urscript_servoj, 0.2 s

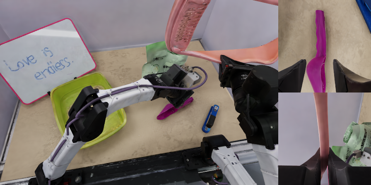R joints 0 24 49 -32 22 89, 221 -337 364, 91 -39 -13, -15 -1 -99, 8. L joints -64 135 116 -26 5 1, 253 -245 94, 22 -66 -72, -93 -36 5, 50. Camera -124 1 749, 56 -9 -82, -16 -99 0
servoj([-0.0058, 0.4164, 0.8506, -0.5648, 0.3874, 1.5553]) # right
rq_move(231) # right
servoj([-1.1219, 2.3641, 2.0322, -0.4612, 0.0807, 0.0243]) # left
rq_move(112) # left

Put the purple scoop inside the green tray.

rq_move(255) # right
servoj([-1.1310, 2.3865, 2.0883, -0.4150, 0.0595, 0.0441]) # left
rq_move(110) # left
